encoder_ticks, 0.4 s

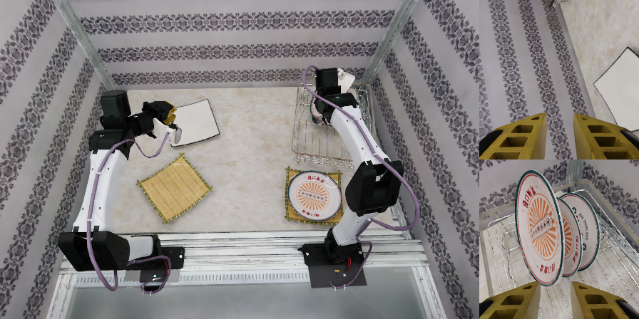R joints 7 100 94 -41 31 31, 469 -327 248, 64 -44 -63, -58 -81 -3, 22. L joints 3 74 77 -35 37 109, 366 207 327, 69 -58 -43, -34 27 -90, 18. Camera -160 5 952, 49 0 -87, -2 -100 -1
2126,3183,3119,1581,2402,2404,22,2081,2888,2922,1653,2467,3291,18

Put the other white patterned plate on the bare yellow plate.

2106,3157,3045,1653,2361,2422,23,2081,2888,2922,1653,2467,3291,19
